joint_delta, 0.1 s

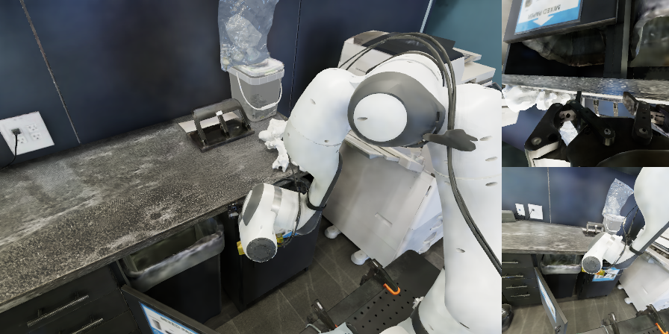R joints 17 29 7 -132 -121 123 152, 593 112 6, 81 -40 -44, 39 91 -12, 73. Camera -33 499 737, 66 -42 -62, -53 -85 1

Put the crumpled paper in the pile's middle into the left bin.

R459432497497604541465501
